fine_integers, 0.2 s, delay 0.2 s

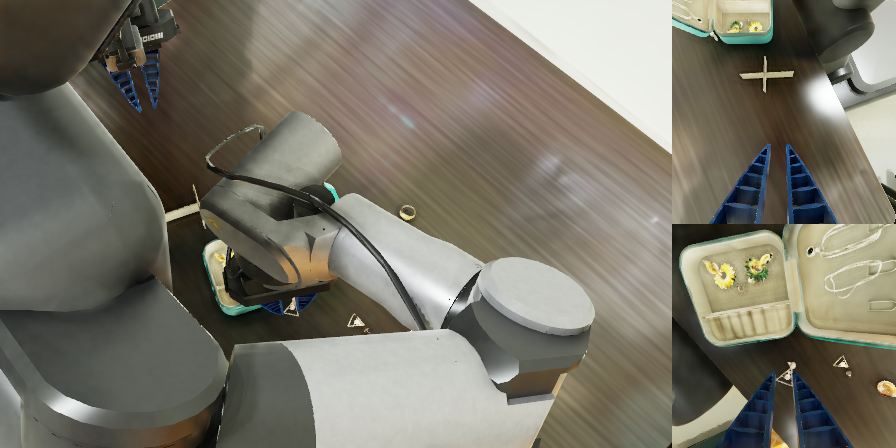R 207 -52 61, 0 0 -100, 89 -45 0, 16. L 224 268 104, -18 -47 -86, -94 34 0, 15. Camera 32 -357 955, 28 35 -89, 78 -62 0
20681,-5178,6108,-26701,-16514,-94,1576,22392,26848,10381,15341,-21944,4093,1493

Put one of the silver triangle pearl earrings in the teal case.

19809,834,6309,-26960,-16200,13,897,22386,26849,10377,15352,-21939,4086,1588
